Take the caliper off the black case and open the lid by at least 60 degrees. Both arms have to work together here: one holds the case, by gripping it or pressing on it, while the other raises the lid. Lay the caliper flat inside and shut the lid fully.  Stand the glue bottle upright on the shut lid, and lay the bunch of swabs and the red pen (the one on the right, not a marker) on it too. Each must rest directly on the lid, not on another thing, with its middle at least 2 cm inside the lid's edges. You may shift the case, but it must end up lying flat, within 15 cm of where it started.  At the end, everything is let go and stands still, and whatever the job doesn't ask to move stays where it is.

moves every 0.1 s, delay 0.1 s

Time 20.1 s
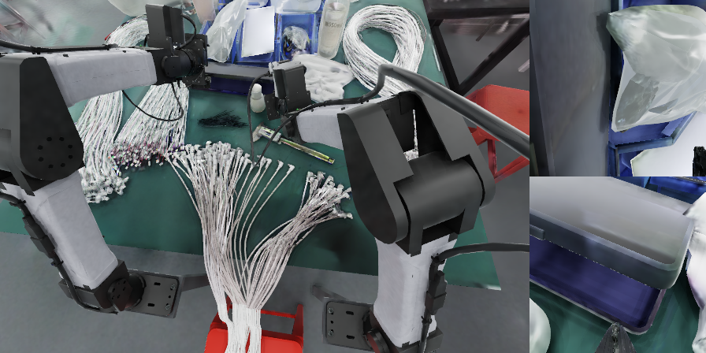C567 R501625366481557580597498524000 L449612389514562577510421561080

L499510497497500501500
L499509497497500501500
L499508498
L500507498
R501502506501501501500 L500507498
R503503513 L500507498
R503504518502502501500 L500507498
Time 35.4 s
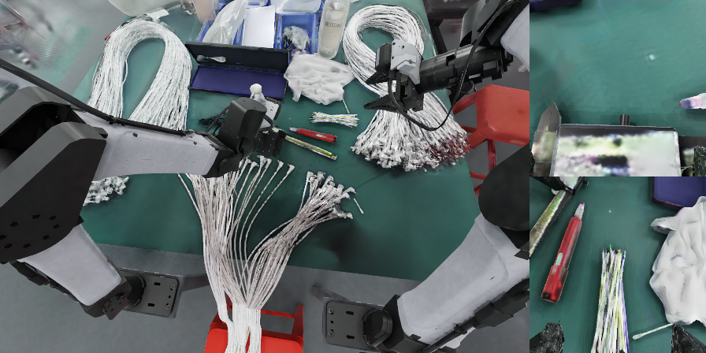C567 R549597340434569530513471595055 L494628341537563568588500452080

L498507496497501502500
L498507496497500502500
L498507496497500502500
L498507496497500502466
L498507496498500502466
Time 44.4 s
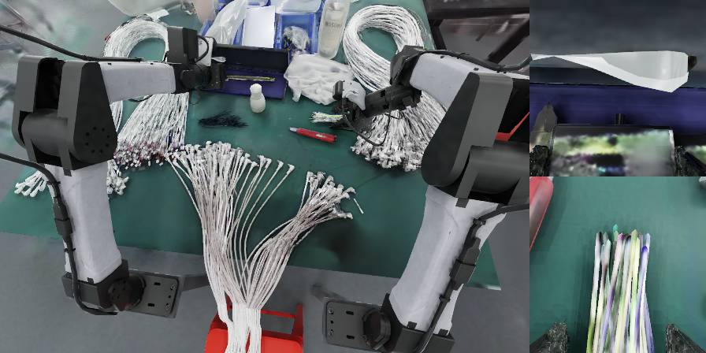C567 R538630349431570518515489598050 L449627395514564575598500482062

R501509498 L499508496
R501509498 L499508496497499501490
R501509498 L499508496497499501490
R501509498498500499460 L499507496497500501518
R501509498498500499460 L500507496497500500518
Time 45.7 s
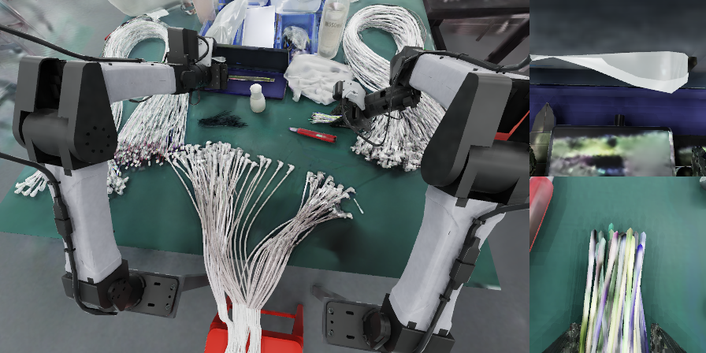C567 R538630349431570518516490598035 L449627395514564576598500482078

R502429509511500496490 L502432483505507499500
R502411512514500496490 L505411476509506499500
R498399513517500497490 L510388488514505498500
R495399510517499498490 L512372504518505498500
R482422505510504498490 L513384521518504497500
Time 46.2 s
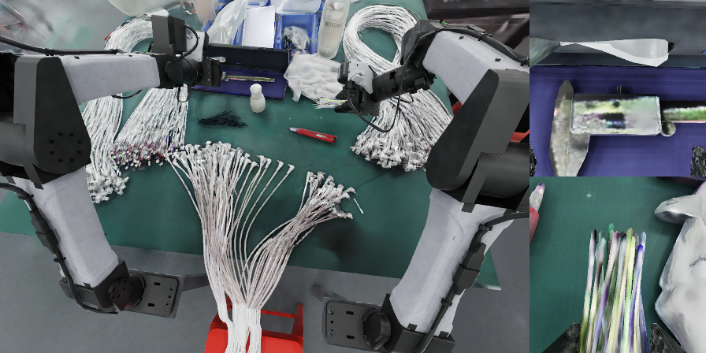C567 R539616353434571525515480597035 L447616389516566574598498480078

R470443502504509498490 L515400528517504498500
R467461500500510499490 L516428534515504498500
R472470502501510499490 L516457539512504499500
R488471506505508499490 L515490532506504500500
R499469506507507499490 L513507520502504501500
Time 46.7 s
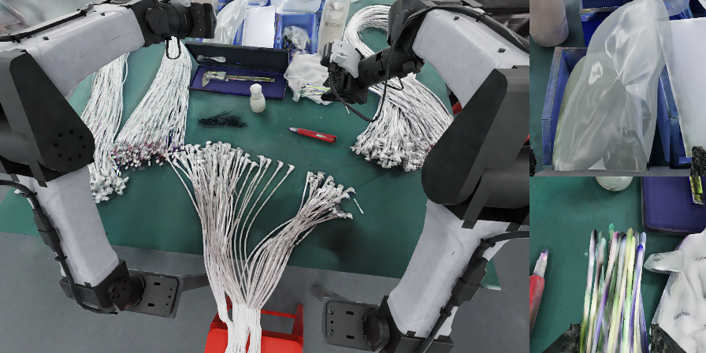C567 R528608353437573526520483596035 L450590403518552584598499480078

R503464507509504499490 L510504508502504501500
R504461506510503500490 L510491505506504500500
R503460504510502500490 L510483506508504499500
R503460504510501500490 L510487505508504500500
R501464503509501500490 L509494505507504500500
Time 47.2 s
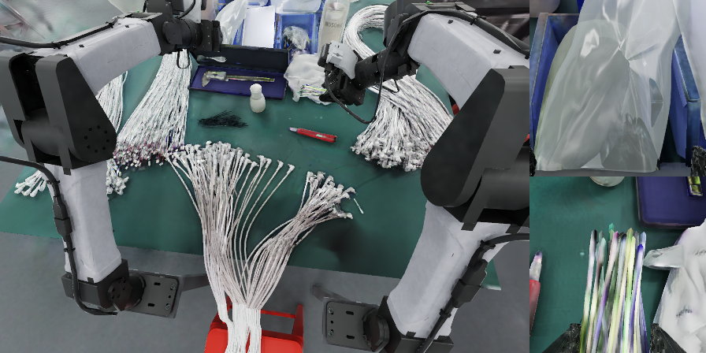C567 R528608353438573529524483596035 L450602405517557580598499480078

R500473502507500500490 L509501504506504500500
R500485501504500500490 L509509502504504500500
R500496501 L508516500501504501500
L508517499500504501500
L508517497498504501500
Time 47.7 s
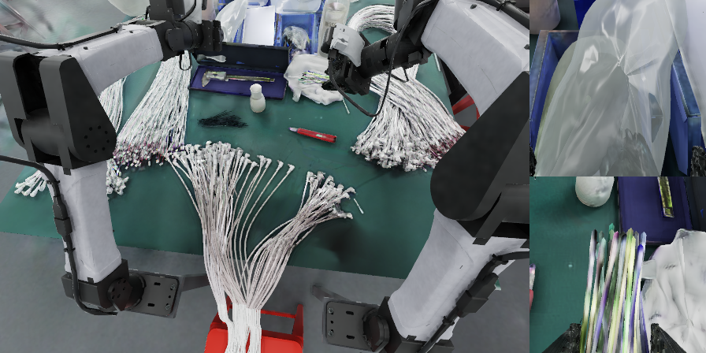C567 R528600354439571534525476594035 L451601407518552584598499479078

L506518490495503502500
L505519483493503502500
L503523474488503503500
L501525466484503504500
L500534458479503505500
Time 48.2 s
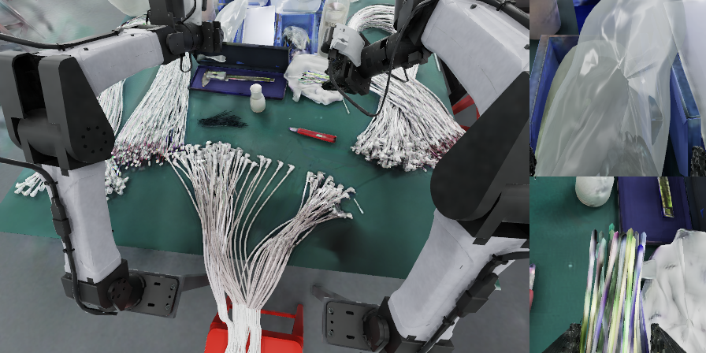C567 R528600354439571534525476594035 L450601406518550585598500479078

L499541452477503506500
L499550450476503506500
L499556451477503506500
L500560457479503505500
L502555464482503505500
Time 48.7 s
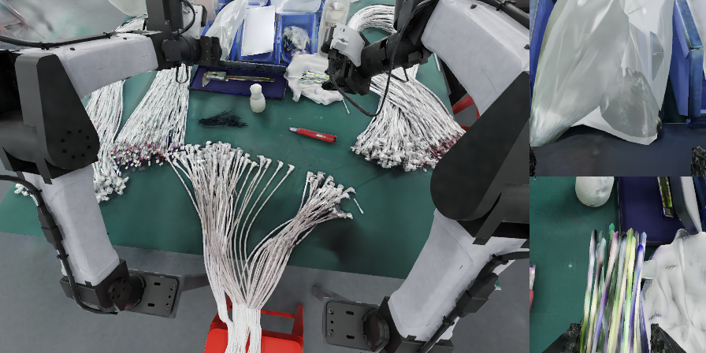C567 R528600354439571534525476594035 L448612394516565575598500479078

L505526484494503502500
L508506497502503500500
L508512496501503500500
L508519495501503500500
R500502499 L508526494499503500500
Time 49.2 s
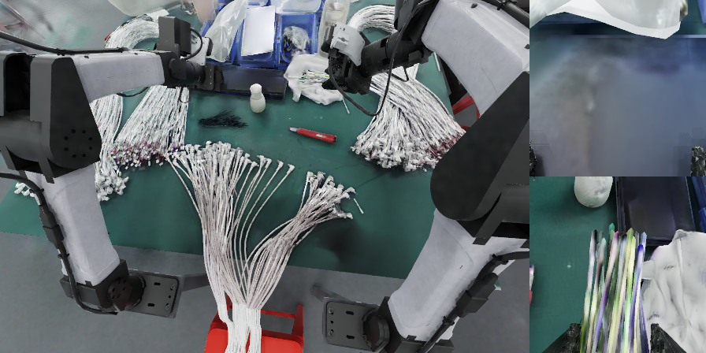C567 R528599354439571534525476594035 L447624388514573567598500479078

R500502499 L507533493498503500500
R500502499 L507533493497503500500
L507533493497503500500
R500502499 L508522492497503500500
R500502499 L507512491496503500500
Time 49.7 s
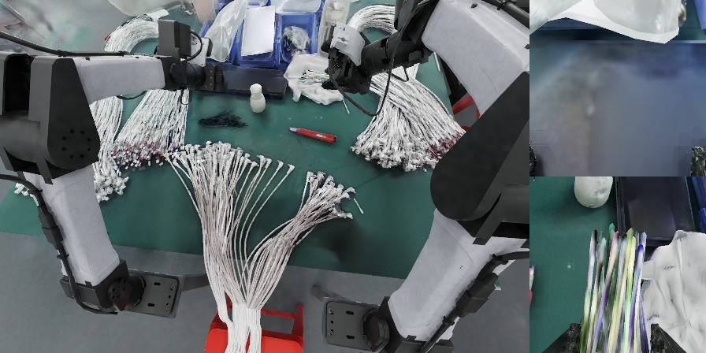C567 R528599354439571534525476594035 L447624388514570570598501479078

R500502499 L507491491497503500500
L507471491499503500500
L507451491500503500500
L508429491502503499500
L514415479505503498500
L521401472510503497500
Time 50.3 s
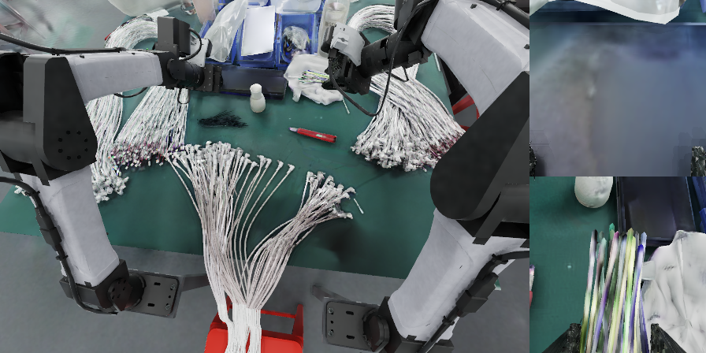C567 R528599354439571534525476594035 L446623385513575565598501479078

L533398461514503496500
L541409452514502497500
L552431452512500497500
L558447457511498497500
L560458463511497497500
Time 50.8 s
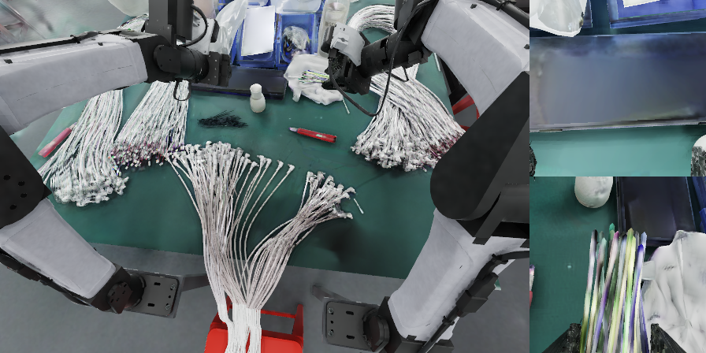C567 R528599354439571534525476594035 L462602368518571568597500474078

L557462467512495497500
L539470480513495496500
L523476492513494495500
L508487504513494494500
L502494514514494494500
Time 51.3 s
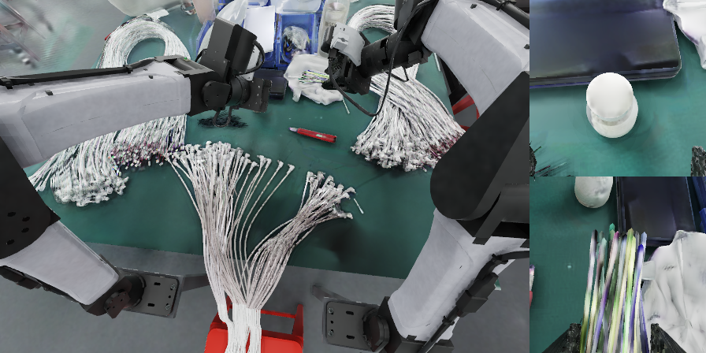C567 R528599354439571534525476594035 L481607354517572567596502473078

L505499516513497494500
L508504517512498494500
L508498516511499494500
L507489515511499494500
L507477515512499494500
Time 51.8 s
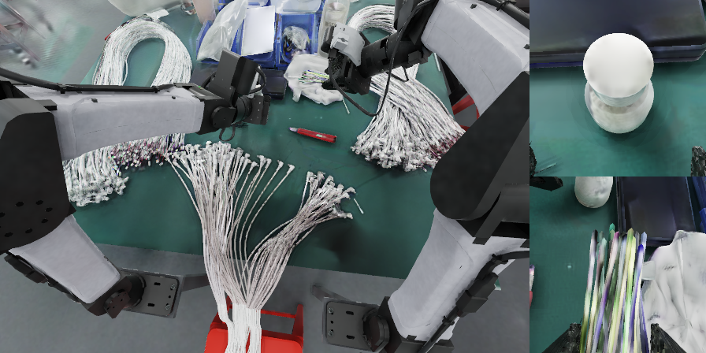C567 R528599354439571534525476594035 L481618354515571569597503476078

L507472515512499494500
L506472514511499495500
L505474512509499496500
L504475511509499496500
L504476511509499496500
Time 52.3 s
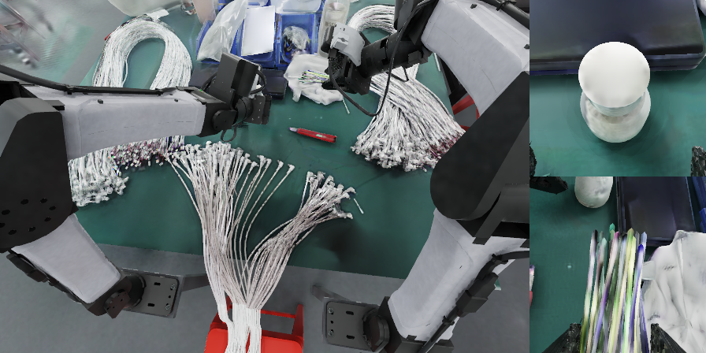C567 R528599354439571534525476594035 L481618356517568571597501476078

L504477510508499497500
L503480507506499498500
L502484504504499498500
L502485503503500498500
L503486502503500498500
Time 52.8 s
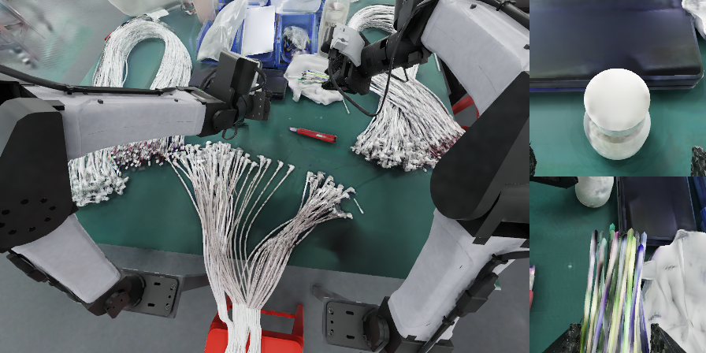C567 R528600354439571534525476594035 L482616358517565574597501477078

L503487502
L502488502
L502489501
L502491501
L502495501
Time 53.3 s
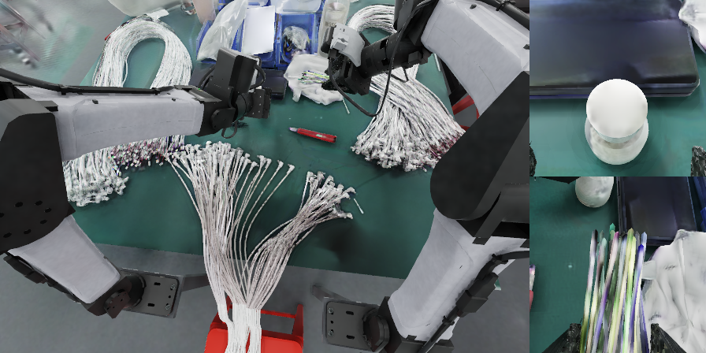C567 R528600354439571534525476594035 L482613358517563576597500477078

L501498501
hold
hold
hold
L502509505
L503517511
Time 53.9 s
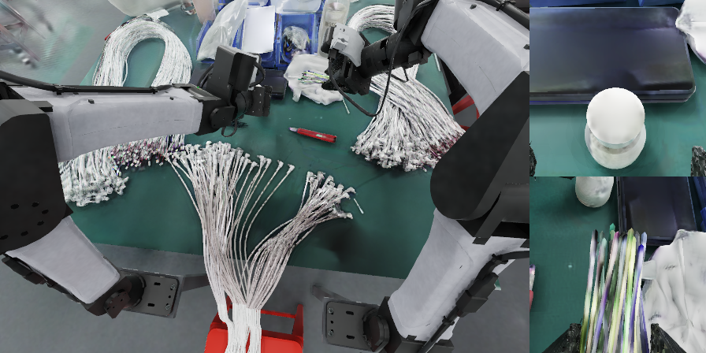C567 R528600354439571534525476594035 L482612359518562576597500477078

L505526515
L505539518
L502552517496501503500
L501555516495501504500
L501543510496501503500
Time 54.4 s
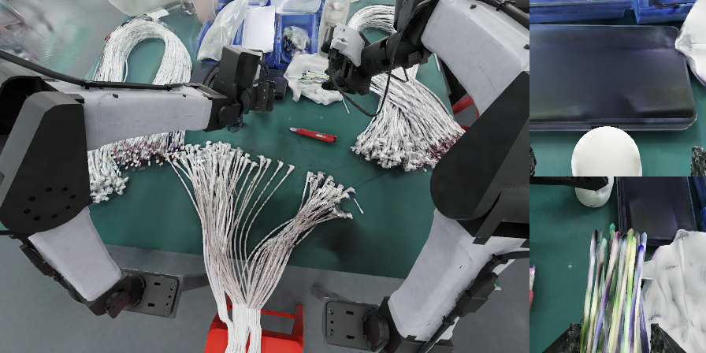C567 R528600354439571534525476594035 L484615365518559578598499479078

L501531505497502502500
L501523501497503502500
L500522500497503502500
L500524499496503503500
L500524498496503503500
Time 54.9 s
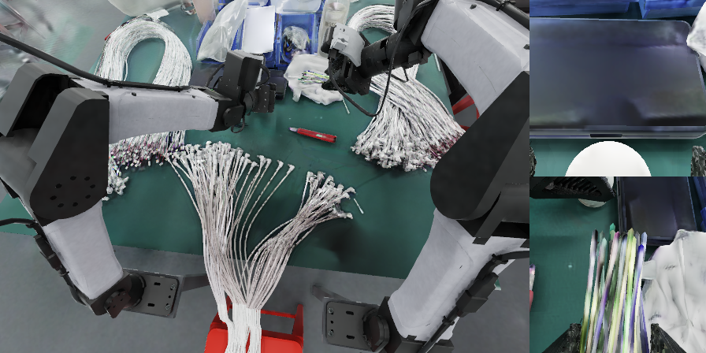C567 R528600354439571534525476594035 L485618367518559579598498479078

L499524498496502503500
L499518497496502502500
L500510498
L500503499
hold
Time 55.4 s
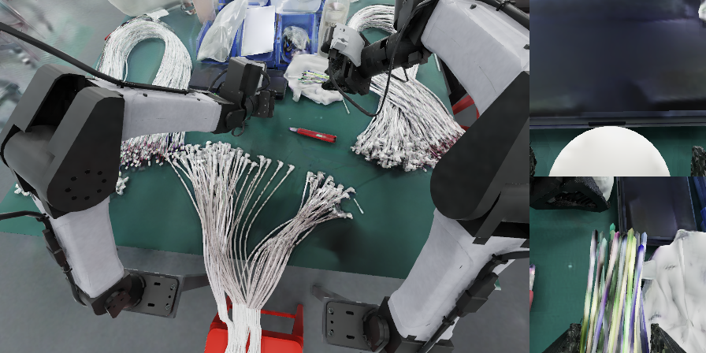C567 R528600354439571534525476594035 L484624367518562576597500477078

hold
L499501499500499501460
L499501499500499501460
L500501499500499501466
L500501499499500500482
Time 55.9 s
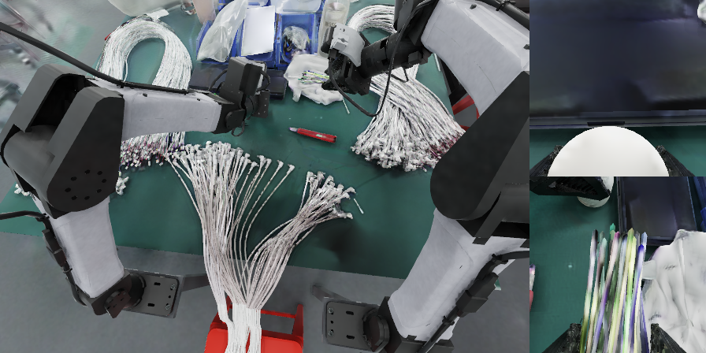C567 R528600354439571534525476594035 L484624367518562576597500477044

L500501499499500500483
L500501499499500500483
hold
L500490499
L500478500500500500490
L501456500501500499490
L502434501503500498490
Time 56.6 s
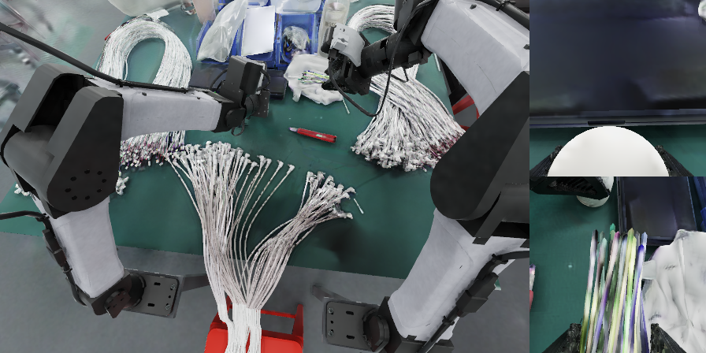C567 R528600354439571534525476594035 L484624367517564575597501477043

L494420504505499496490
L486412508507498495490
L462431514506493496490
L440456519503487498490
R490499507503502500490 L424479521500484500490
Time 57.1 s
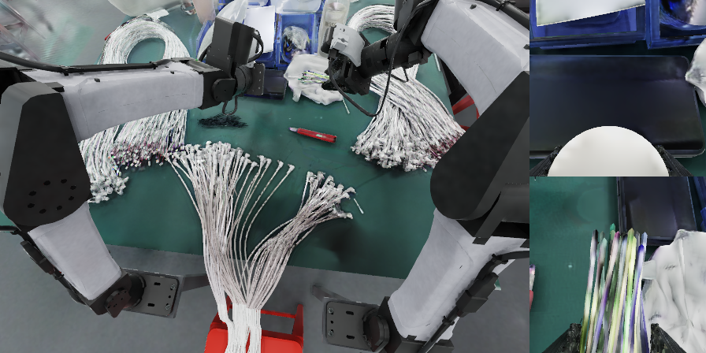C567 R528600354439571534525476594035 L479606371516561578598499481043

R479498513506505499490 L419488522499483500490
R460494526512509498490 L422488522501483500490
R444484538519512496490 L424489522501484500490
R434470549526515495490 L439494525502486500490
R435458556531518496490 L452501528502489500490
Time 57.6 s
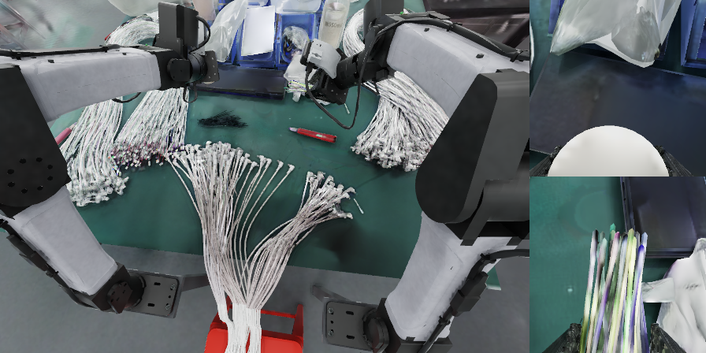C567 R516609357442572537529476593035 L447606380497563577600500504043

R443454561533521497490 L476513530501493500490
R449456563534522498490 L492524530500497500490
R464469556526519499490 L501522522
R476483550519515500490 L502515514
R488492545513512500490 L502507510504500499490
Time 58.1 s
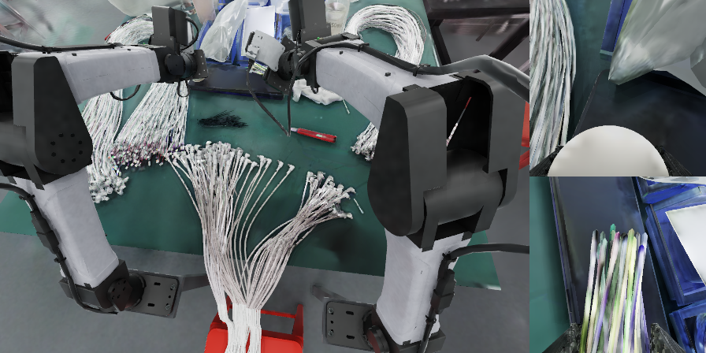C567 R492605370452563561538453580035 L437616390490566575599501512043

R494493541511509500490 L503502512506500499490
R493493538510507501490 L504506513506500499490
R493495535509506501490 L503512512504500499490
R495490527509505501490 L502512509503500500490
R496485520508505501490 L502511506
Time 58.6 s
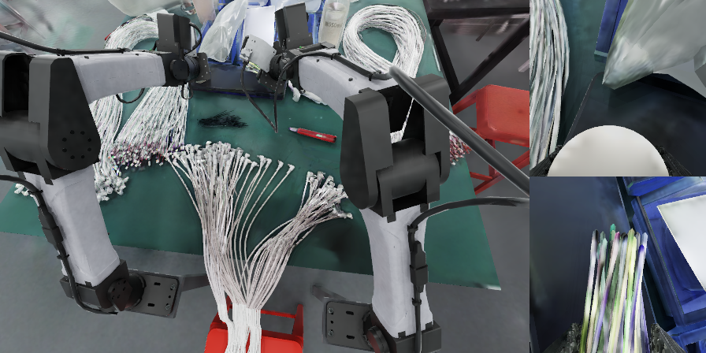C567 R490614380456563564542451577035 L438618393491563577599500512043

R497478515509504501490 L502511503
R497474515509504501490 L501511502
R496474515509504501490 L501512502
R496474515509504501490 L501512502
R496478513508503501490 L501511502
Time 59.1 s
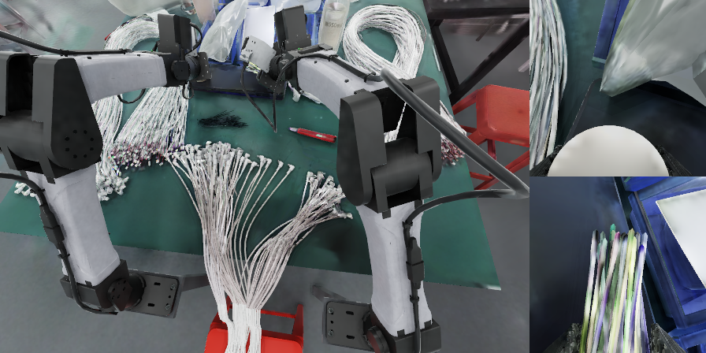C567 R490613382457562566543450575035 L438618393491562578599500512043

R496486508506502501490 L501511501
R496493504504501501490 L501512501
R497497501 L500511501
R498499500 L500511500
L500511500
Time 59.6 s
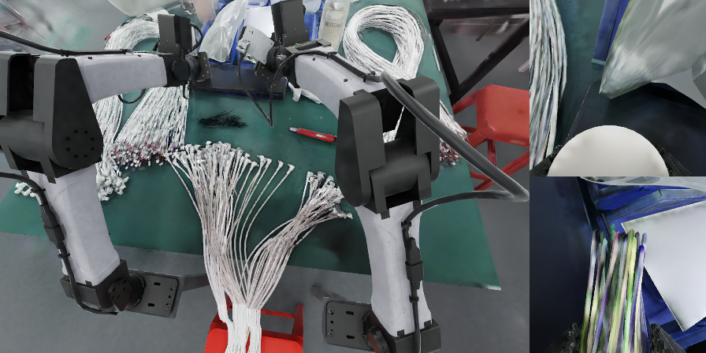C567 R489608385458557571545445570035 L438618394491562578599500512043

R501503498 L501511500
R501504498 L501511500
R501504497 L500511500
R501504497 L500511500
R501503498 L500511500
L500511500
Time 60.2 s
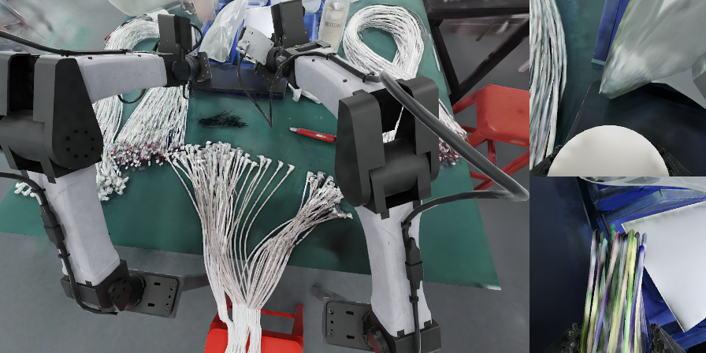C567 R489609385458557571545445570035 L438618394491562578599500512043

L500511500
L500511500
L500511500
L500511500
L500501500
L500490500
L500491500499500500532
L500491499499500500532
L500493499500500500523
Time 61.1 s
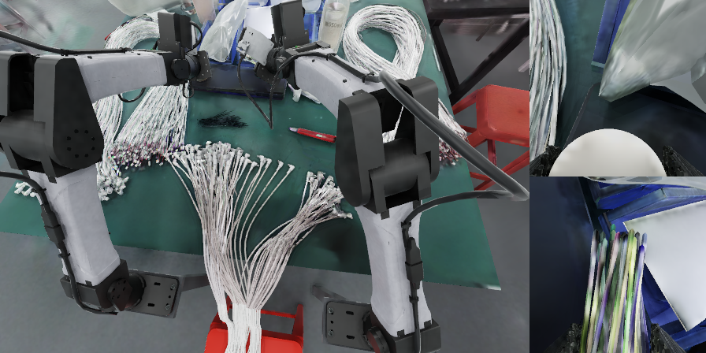C567 R489609385458557571545446571035 L438617394491562578599500512062

L500495497
L500495497
L500495497
L500486496501500500500
L500477494503500499500
L500458491508500498500
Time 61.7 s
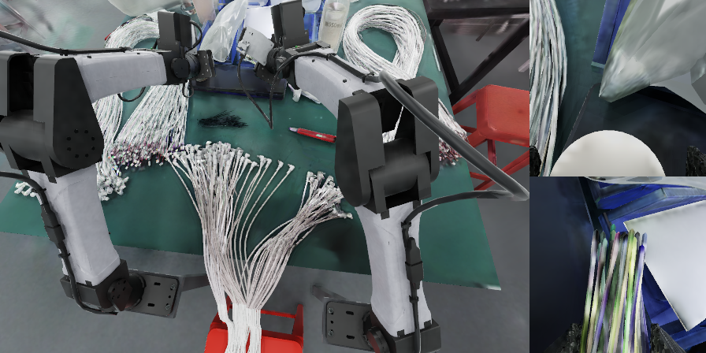C567 R489609385458557571545446571035 L438618394491563577599500512074

L500440488512500497500
L501425484516500496500
R499498500 L503415485519500496500
R499507499498500499490 L507429468517500496500
R499517499497500499490 L510447452513500497500
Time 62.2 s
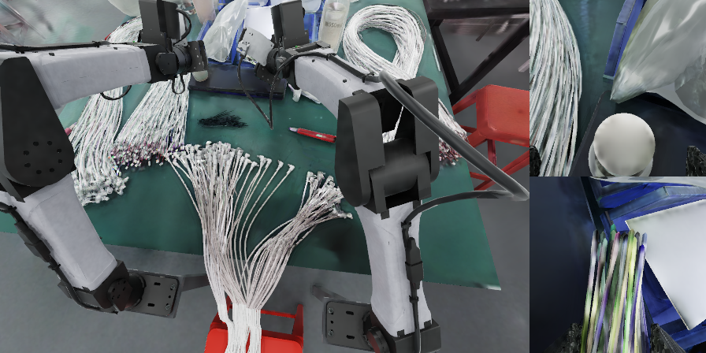C567 R489610384459558570545446571035 L437604388492557582599498512074

R500524499496500499490 L515464440505512502500
R500530499495500498490 L518469440500523505500
R500535499495500498490 L519470447498532507500
R500539498494500498490 L524477449494538509500
R500538498494500498490 L520488458494533509500
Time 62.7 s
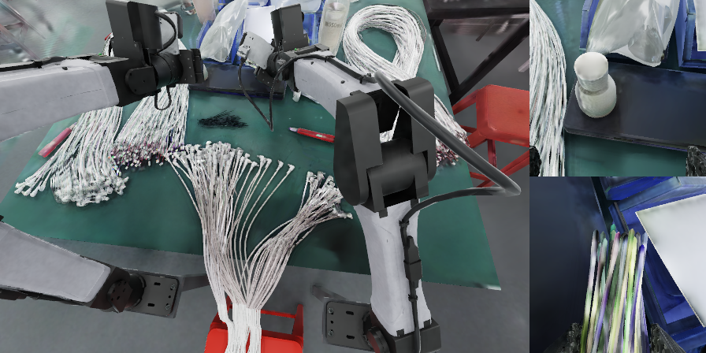C567 R490613384459560569545448572035 L443593367507557582600502491074

R500536498494500498490 L514497465493526508500
R500529498495500498490 L508503474495517505500
R500523499497500499490 L504501482497510503500
R500517500 L501496487499506501500
R500515500 L499492490501503500500
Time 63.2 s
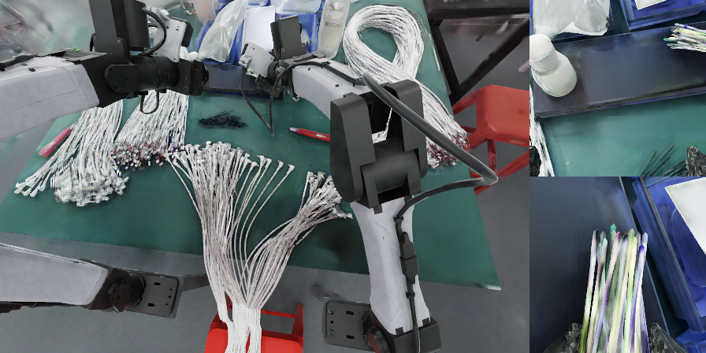C567 R490620383460563566544450574035 L448593359522564574594508466074

R499514500 L499491492
R500515500 L498490493
R500514500 L498490494
R500512501 L499494497
R499506501
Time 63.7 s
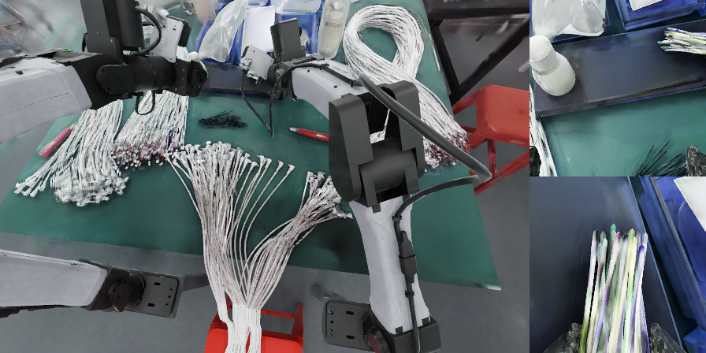C567 R490622383460564566544451575035 L448591358523563574593508464074

R499504500 L500503499
R500504500 L500503499
R500504499
R500504499
R500504499
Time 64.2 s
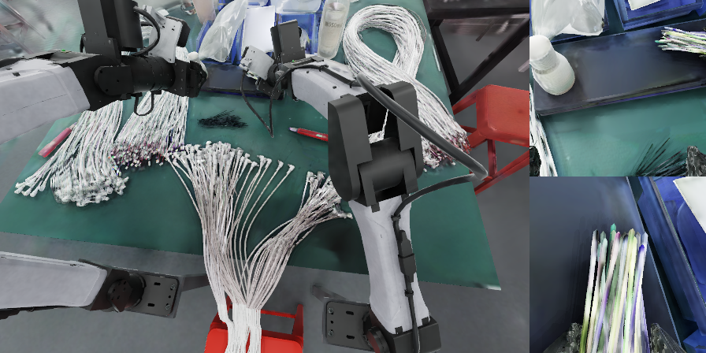C567 R490622384460563566544450574035 L448591357524563574593508464074

R500504499
R500504499
R500504499
R500504499
R500504499
R500504499
R500504499
R500504499
R500504499499500499517
R500504499499500499517
R500504499499500499516
R497508494496498499500
R497508494496498499500
R497508494496498499500
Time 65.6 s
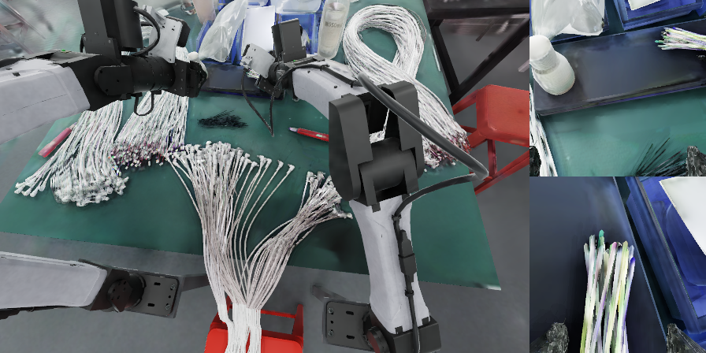C567 R490621385461562568545448573051 L448591357524563574593508464074

R494499489496498499500
R491490485496498499500
R491470484500499501500
R492450483504499502500
R493431483507499503500
R496412488512499504500
R521408485513504505500 L513503497500508501500
R544413477511509505500 L526505494501515503500
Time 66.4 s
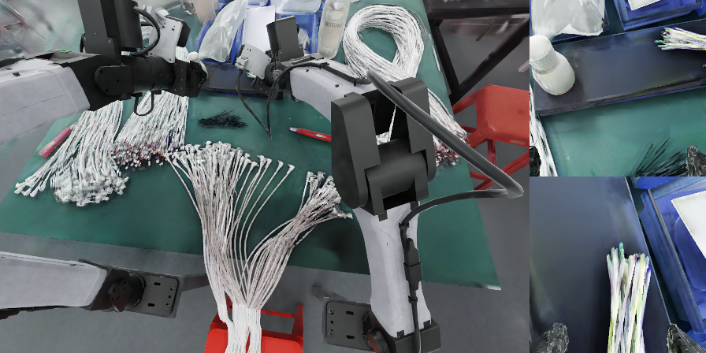C567 R488616380459562567543448574051 L448591357524563574593508464074

R563426468509513504500 L550509487503529505493
R580434470509517503500 L570514481504540507493
R587440470508519503500 L584519477505548508490
R587443469508520502500 L587522478505551508493
R583445467508519502500 L587519480506552508490
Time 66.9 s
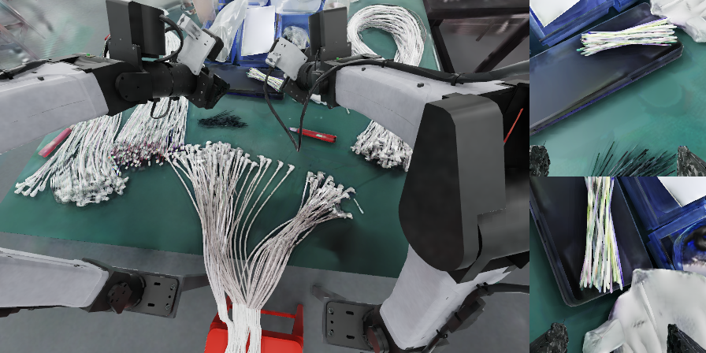C567 R512606364469564570554451569051 L467594351545564562573515433063

R582447465508519501500 L587511481508552507494
R582450463507519501500 L586511477507553507491
R583455460506518500500 L584517472505553508494
R582460457504518500500 L580524469504553509491
R580464454502517499500 L577529465502554510493
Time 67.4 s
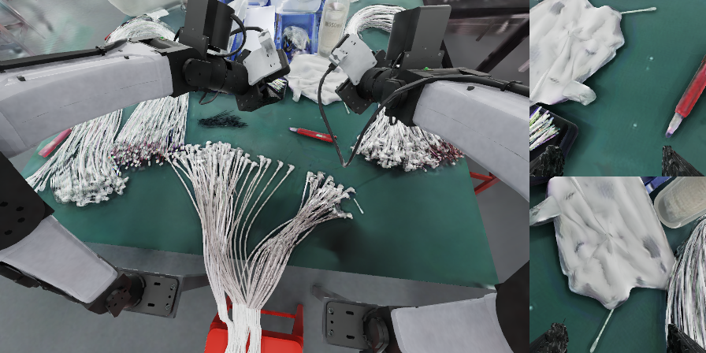C567 R545597350487564576569451553051 L502597346569564533518529406049

R571468455501514499500 L559536469499543509495
R562471457501511499500 L541543474496531508500
R542475465501507499500 L519549480492518508500
R527477472502504499500 L511548489491511506500
R510479481 L506538493492507504500
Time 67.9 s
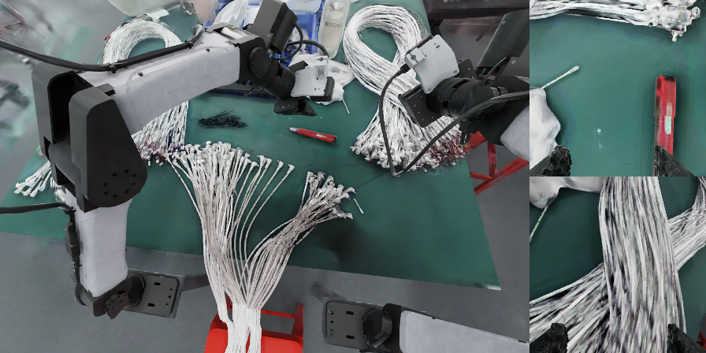C567 R573593337503566575579452539051 L523607341571570506476532408044

R503478486503499499500 L505529493493505502500
R501477489504499499500 L504520493494504501500
R501476490505499498500 L504514493495503501500
R502474491506499498500 L503513493495503501500
R503474492506500498500 L502514493495503501500
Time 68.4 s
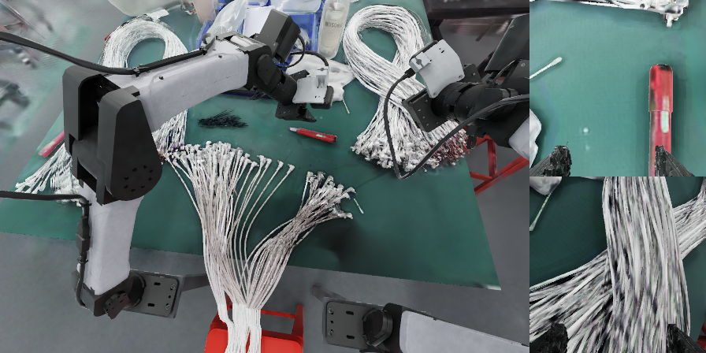C567 R573594335502568574579454541051 L524612342570571503474530408044

R502476493505500498500 L502515493494503501500
R500484495504500499500 L502515493494503501500
R499493497 L502514493495503501500
L501510493496502501500
L501503496
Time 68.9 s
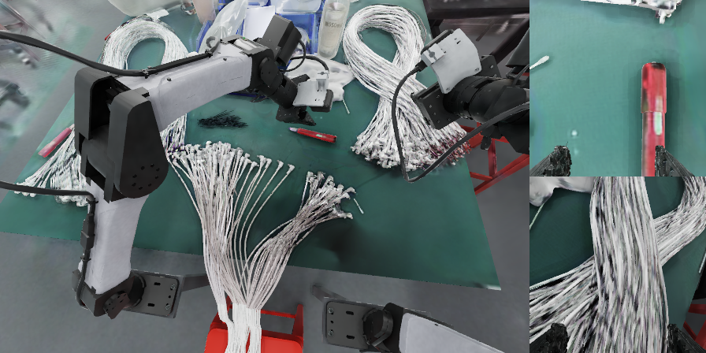C567 R574587333503564577578450538051 L524616341569572499472526408044

L501498498
L502498499
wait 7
L502510497499501501500
L504520494498502502500
L505528492496502503500
